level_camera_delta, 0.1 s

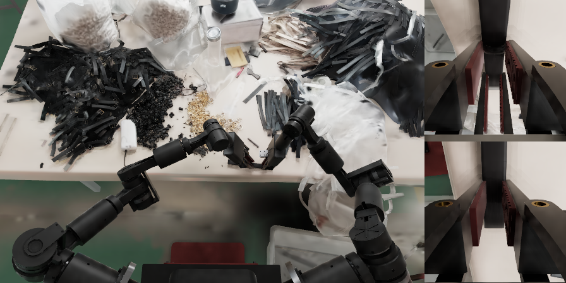R 258 1173 420, -7 100 0, 11 0 99, 15. L 195 1170 428, 50 86 -6, 11 1 99, 21. Camera 1195, 2 91 41, 100 -2 0

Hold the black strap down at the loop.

R500500500500500500495 L500500500500500500513
